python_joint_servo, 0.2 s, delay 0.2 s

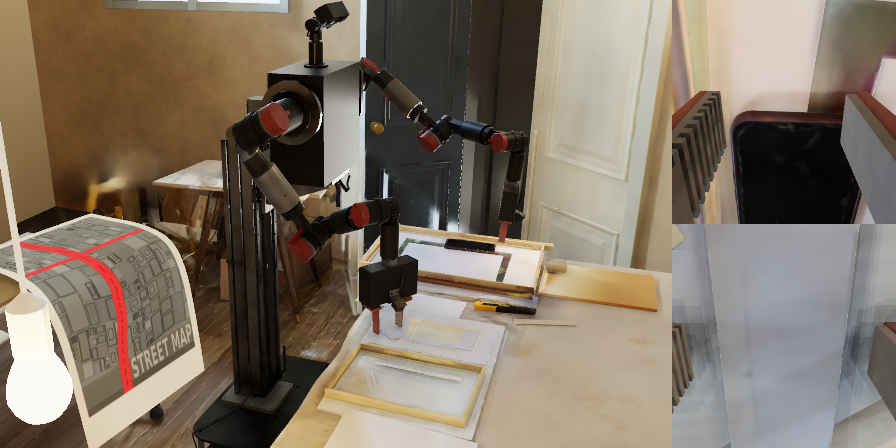R joints 120 -106 -55 -101 -32 115 -4, 380 -391 27, 0 0 -100, -60 -80 0, 59. L joints -144 -100 138 -45 -36 95 -45, 565 196 69, -9 0 -100, 9 -100 0, 39. Torso joints 649. Base. Head 0 58. Camera 798 -1901 853, -32 88 -34, 94 34 0
right.servo_j([2.093, -1.843, -0.966, -1.757, -0.552, 2.009, -0.063])
right.gripper.move(0.059)
left.servo_j([-2.505, -1.742, 2.411, -0.781, -0.622, 1.654, -0.789])
left.gripper.move(0.039)
torso.move(0.649)
base.move(0.000, 0.000, 0.000)
head.move(0.000, 1.012)

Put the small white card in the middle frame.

right.servo_j([2.080, -1.848, -0.965, -1.747, -0.544, 1.985, -0.054])
right.gripper.move(0.054)
left.gripper.move(0.040)
